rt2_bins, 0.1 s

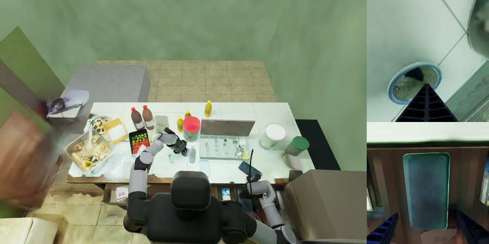R 188 -437 -38, 7 0 -100, 3 -100 0, 87. L 521 6 20, 15 -44 -89, 65 -64 42, 1. Camera -116 -18 1337, 57 3 -82, 3 -100 -2

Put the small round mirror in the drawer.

0 128 128 128 128 128 128 43 121 133 128 132 137 133 248
